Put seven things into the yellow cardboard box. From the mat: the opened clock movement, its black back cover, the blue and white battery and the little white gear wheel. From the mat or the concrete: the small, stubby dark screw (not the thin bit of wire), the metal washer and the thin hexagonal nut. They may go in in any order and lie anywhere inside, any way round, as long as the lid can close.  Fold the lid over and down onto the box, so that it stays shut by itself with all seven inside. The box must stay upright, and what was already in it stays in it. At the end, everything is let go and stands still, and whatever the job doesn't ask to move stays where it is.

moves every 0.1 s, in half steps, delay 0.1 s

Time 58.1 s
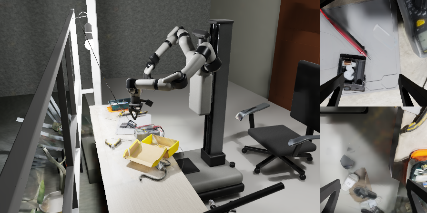C520 R474673799502600499407501464089e535567835 L458683698501600499484500401072e525613664

L464534566
L491548535e486528537
L499530513e497510514
L498506506
L496494505
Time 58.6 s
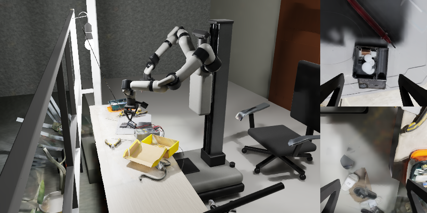C520 R474673799502600499407501464089e535567835 L452690707501600500481500402072e517618678

L497494503
L495494502
L495496502
L496496500
L497496501
hold
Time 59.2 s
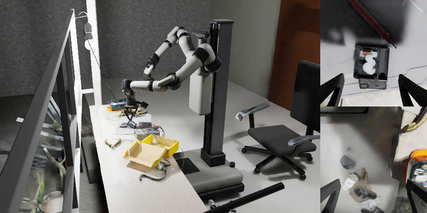C520 R474673799502600499407501464089e535567835 L452690708501600500481501402072e517618678

hold
hold
hold
L498508499
L497518501
L502528507501502498500
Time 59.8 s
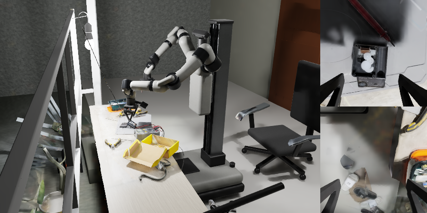C520 R474673799502600499407501464089e535567835 L451690707499600499482499402072e517618678

L508536514503504497500e497510514
L508544514e499508515
L504548506
L503538508
L508534514505500498500
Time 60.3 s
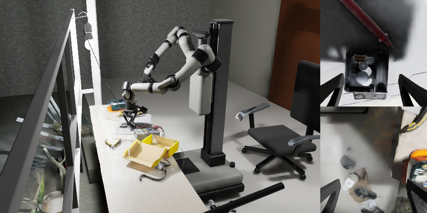C520 R474673799502600499407501464089e535567835 L450699707499600497480497402072e517622681

L505516510505500498475e496490505
L502506507505498498475e495484502
L501498503501500498486
L501500503503500499490
L500500504502500501490
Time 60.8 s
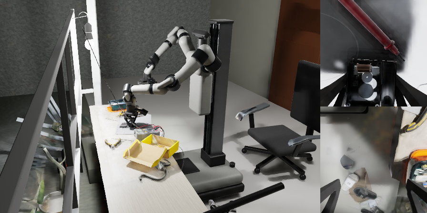C520 R474673799502600499407501464089e535567835 L451702708500600499480499402058e517622683

L502500507503500499490
L502492501
L503484499
L499466497
L498456495e498452484
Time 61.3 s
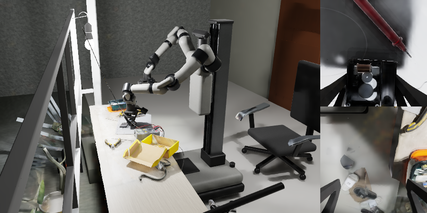C520 R474673799502600499407501464089e535567835 L451698711500600502481502402058e516619682

L501458487e498444484
L494456487
L496474488
L501496487
L505506491
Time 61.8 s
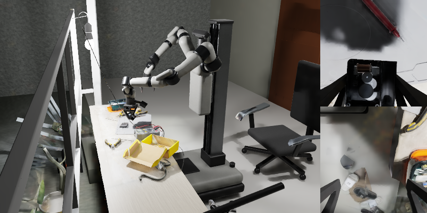C520 R474673799502600499407501464089e535567835 L450690711500600502479502402058e515612680

L505506491
L504506491
L503506493
L501504496
L501504496
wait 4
L504476495
L509450488500496500490
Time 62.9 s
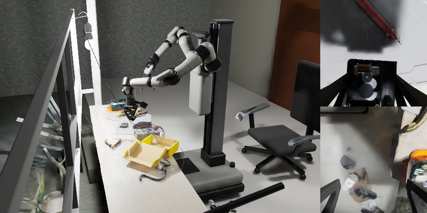C520 R474673799502600499407501464089e535567835 L452691710501600501480501402058e517610677

L521446450499484502490
L532452416498472506490
L554480379496460500490
L562494370496452499490
L563496374496446499490
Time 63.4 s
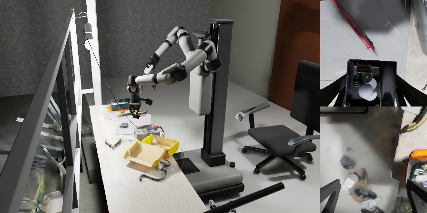C520 R474673799502600499407501464089e535567835 L461683696500600502500502400058e527601663

L562492382497442501490
L562492382497440501490
L565494379497440501490
L564496381498440499490
L564494387500440500490
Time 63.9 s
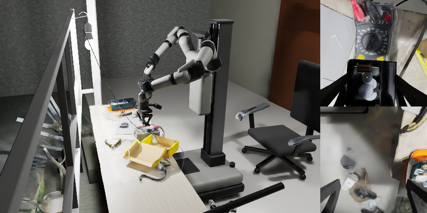C520 R474673799502600499407501464089e535567835 L477683667500600501549501413058e548592646

L564494389499444502490e583478472
L563494391499448502490e579482477
L565498392502454501490
L564496394502460501490
L549498405501476503490
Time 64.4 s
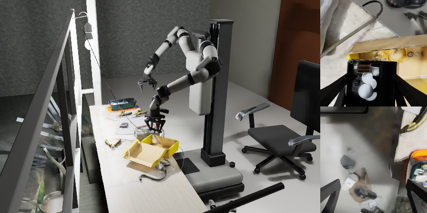C520 R474673799502600499407501464089e535567835 L493683640501600500582499442058e566587640

L542504413499486504490
L531522441
L523538455
L512554475
L502562490
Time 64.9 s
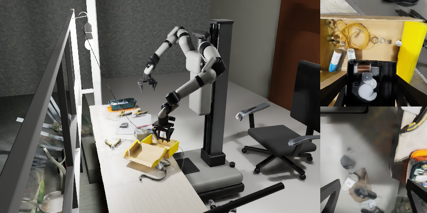C520 R474673799502600499407501464089e535567835 L504689621501600498588499452058e571588639

L489558507506504502490
L485550511505504504490
L485530507e493530497
L489518507
L490506505501500503514
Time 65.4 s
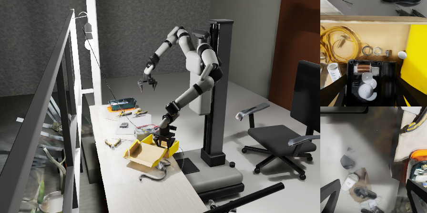C520 R474673799502600499407501464089e535567835 L505701621501600500587500451058e568596638

L492500503499500502509
L493498502499500502506
L493498502
L493498502
L493498502
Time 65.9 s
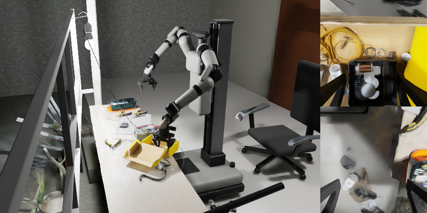C520 R474673799502600499407501464089e535567835 L504702621500600500587500451067e569596638

L496498500
L496498500
L496498500
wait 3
L498470499
L499442502
L488412515
L490400515498496499500
L469430554499494497500
L448460585499490497500
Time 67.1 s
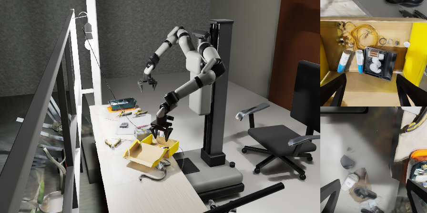C520 R474673799502600499407501464089e535567835 L500685625499600500588501452067e571589639

L436486611501488498500
L428498627503490499500
L427500624503488499500
L424498621501486498500e442540506
L424502621501484498500e433550513
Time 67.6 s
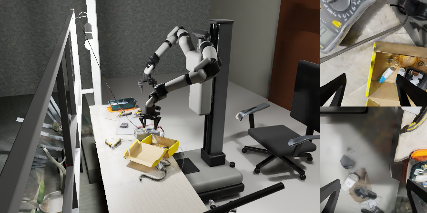C520 R474673799502600499407501464089e535567835 L483681651499600499593501464067e563590641

L419508623503484499500
L423510623503486497500
L416504624503486499500
L416502620503486499500
L415504622503488499500
